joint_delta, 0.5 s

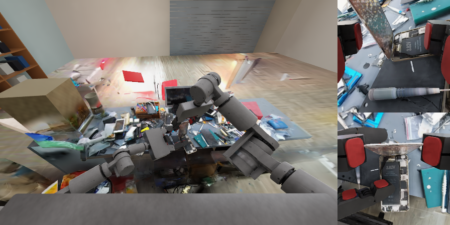R joints 166 -114 52 49 25 -99 -152, 696 -103 148, 36 12 -92, 33 -94 0, 53. L joints -99 -90 144 -84 -7 22 24, 665 -90 64, 55 -74 -38, -82 -39 -42, 106. Torso joints 532. Base. Camera 131 1 756, 75 0 -66, 0 -100 0

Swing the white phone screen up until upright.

R500482539485461498481489 L500495499493512522497500 B500500500
